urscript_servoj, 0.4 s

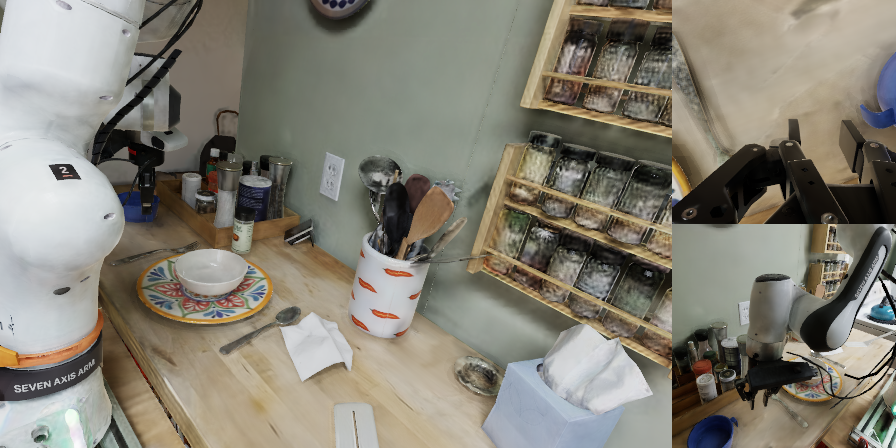R joints 4 14 52 -136 -21 151 91, 287 448 84, 4 11 -99, 34 93 11, 35. Camera -86 -514 513, 68 63 -38, 72 -67 18
servoj([0.0618, 0.2367, 0.9016, -2.3776, -0.3723, 2.6361, 1.5848])
rq_move(154)

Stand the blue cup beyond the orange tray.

servoj([0.3864, 0.3552, 0.7018, -2.1901, -0.5520, 2.6019, 2.2043])
